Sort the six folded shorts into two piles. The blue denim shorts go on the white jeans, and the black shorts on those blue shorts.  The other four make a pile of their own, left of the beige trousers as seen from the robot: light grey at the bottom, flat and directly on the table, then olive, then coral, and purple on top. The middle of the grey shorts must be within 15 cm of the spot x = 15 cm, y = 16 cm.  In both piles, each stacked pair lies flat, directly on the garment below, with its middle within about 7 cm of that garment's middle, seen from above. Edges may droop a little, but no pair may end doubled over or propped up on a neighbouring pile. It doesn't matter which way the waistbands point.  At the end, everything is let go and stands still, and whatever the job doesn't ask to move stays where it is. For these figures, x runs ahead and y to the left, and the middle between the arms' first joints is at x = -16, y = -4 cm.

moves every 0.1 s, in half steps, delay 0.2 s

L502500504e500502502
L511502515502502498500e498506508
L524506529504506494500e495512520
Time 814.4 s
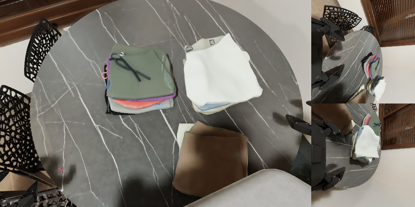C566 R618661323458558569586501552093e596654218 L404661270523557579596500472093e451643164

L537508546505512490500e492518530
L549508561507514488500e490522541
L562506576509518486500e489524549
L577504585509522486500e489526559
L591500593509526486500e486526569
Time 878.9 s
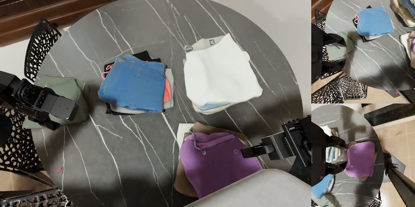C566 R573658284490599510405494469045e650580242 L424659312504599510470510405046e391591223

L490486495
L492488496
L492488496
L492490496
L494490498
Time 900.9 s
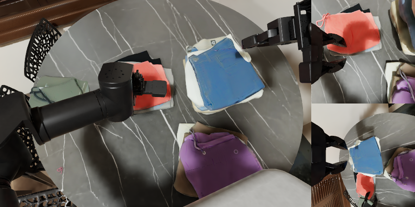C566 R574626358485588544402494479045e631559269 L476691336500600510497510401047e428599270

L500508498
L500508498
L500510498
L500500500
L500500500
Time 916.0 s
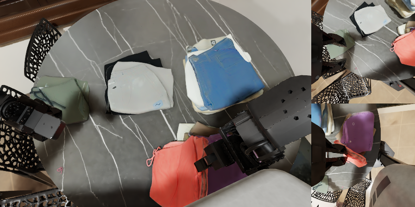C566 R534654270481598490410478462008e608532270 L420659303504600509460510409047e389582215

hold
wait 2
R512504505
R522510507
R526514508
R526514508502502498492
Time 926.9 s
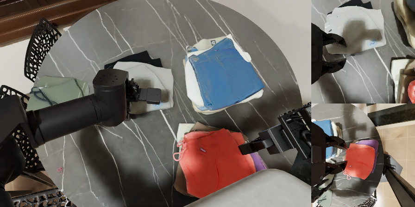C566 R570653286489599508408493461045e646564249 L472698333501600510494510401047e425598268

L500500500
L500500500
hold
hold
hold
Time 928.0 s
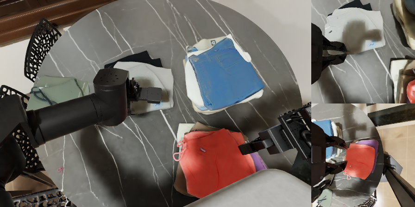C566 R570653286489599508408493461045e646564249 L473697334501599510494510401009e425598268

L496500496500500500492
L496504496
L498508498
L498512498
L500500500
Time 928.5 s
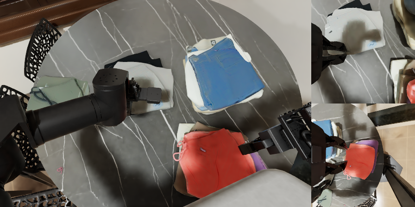C566 R570653286489599508408493461045e646564249 L473697334501599511494511401009e425598268

hold
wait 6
L497478488
L491458475
L490446469
L490446467
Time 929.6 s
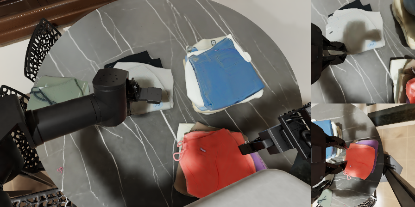C566 R570653286489599508408493461045e646564249 L473695333501599511494511401009e424597268

L493464484
L496484496
hold
hold
hold
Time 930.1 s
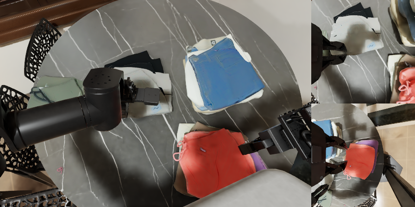C566 R570653286489599508408493461045e646564249 L471687328501599510493510401009e419592265

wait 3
L494502498e496498498
L475510487504502506492e486492491
L448522471505506512492e475486483
L423534449503510516492e464480472
L404540428503510518492e454474461
L399546404501510518492e449472453
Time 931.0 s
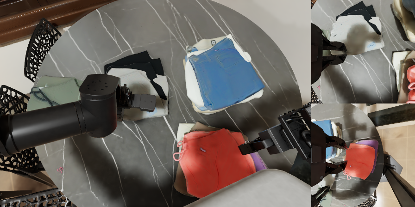C566 R570653286489599508408493461045e646564249 L465689324497599513490512401009e415590263

L401548376497510516492e445472443
L412546353495508510492e444474435
L433542336492506504492e446478427
L460536325490504497492e450484423
L488526327491502489492e456488423
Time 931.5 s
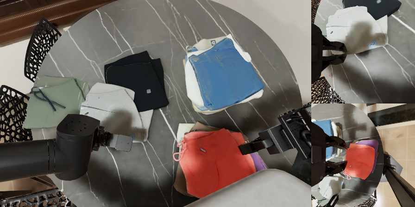C566 R570653286489599508408493461045e646564249 L444698302487598516481513403009e404584251

L514516337491500485492e462492426
L531506354491498483492e472498432
L541500378493496484492e479502445
L539496408493496486492e486504457
L529496444495498490492e492502473
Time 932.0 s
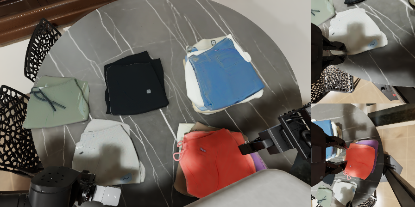C566 R570653286489599508408493461045e646564249 L443703261496599510482510402009e394582232

L515498475e497500488
L507500490
L504502494
L504502494
L504502494
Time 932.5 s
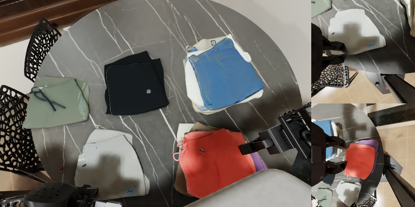C566 R570653286489599508408493461045e646564249 L446702252501600508484508402009e392582227

L504502494
L504502496
L502500496
L502500498
hold
L500498500500500500520
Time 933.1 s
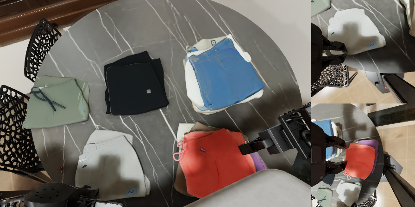C566 R570653286489599508408493461045e646564249 L447703251502600508484508402009e392582227

L500496500500500500520
L500490502500500500535
L498486504502500500525
L479450523502500500516
L466426536500500506506
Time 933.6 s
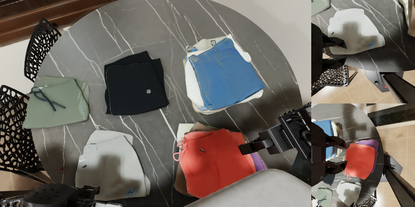C566 R570653286489599508408493461045e646564249 L447701251502600507484508402036e392580227

L465436542504498506500
L482468529506500504500e549384581
L489490513e544418571
L483494517504502506500
L493498510
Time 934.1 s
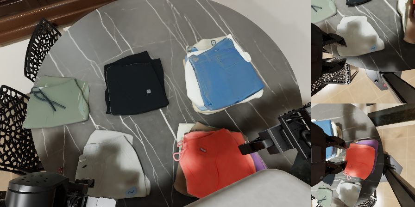C566 R570653286489599508408493461045e646564249 L444691254501600506485506401046e395564230

L496500508
L496500506
L498500506
L498500504
hold
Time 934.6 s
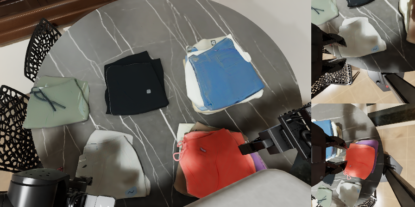C566 R570653286489599508408493461045e646564249 L443691255500600507484507402046e397560234

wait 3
L496500506e502496502
L485502523500502504500e505496510
L469506548501504510500e511500525
L462508574505504514500e516506539
L460508596507504516500e521510549
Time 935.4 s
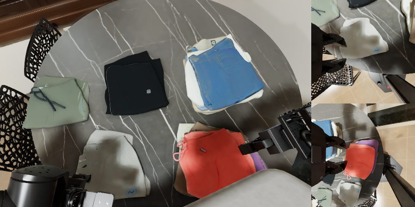C566 R570653286489599508408493461045e646564249 L440691259497600508483507402046e398560235

L465508616507504518500e527516558
L478506633509504517500e532524564
L498504644511504515500e536532568
L519502649509502511500e542540571
L545504647510498505500e546548569
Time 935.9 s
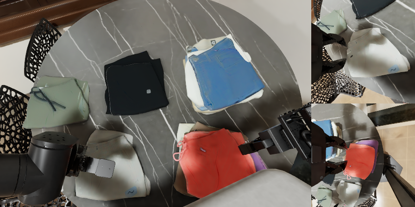C566 R570653286489599508408493461045e646564249 L432693286483598514479510403046e404564248

L566504642510494499500e550558565
L585508625506492494500e551566559
L598510610505488488500e553570553
L605514588501484484500e554572543
L600516570497482482500e550574535
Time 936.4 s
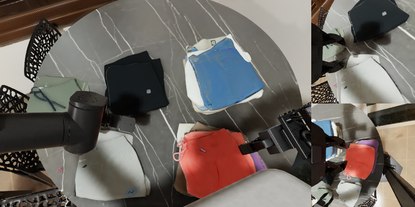C566 R570653286489599508408493461045e646564249 L445694320481596520483517403046e416577263

L597520552495480480500e549572527
L586522533493480480500e543566519
L573520520491482481500e537556512
L558518509491482483500e532546508
L544516505493486486500e524536503
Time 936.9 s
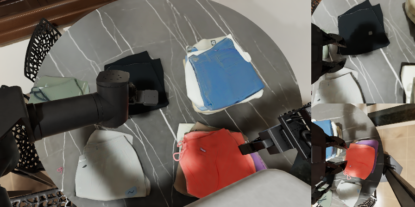C566 R570653286489599508408493461045e646564249 L465697334491598516500516401046e426592270

L528510500494492492500e514522501
L512506499e506510500
L506502498
L502500498
L504500498
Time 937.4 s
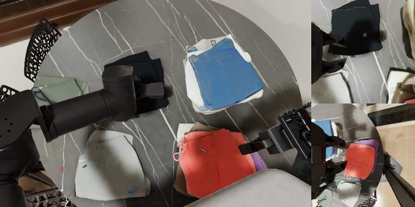C566 R570653286489599508408493461045e646564249 L474700336499599510511510401046e431599271

L504500496
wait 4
L500504498
L500506498
L500508496
L500506498
L500506500
L500506502
L500508502
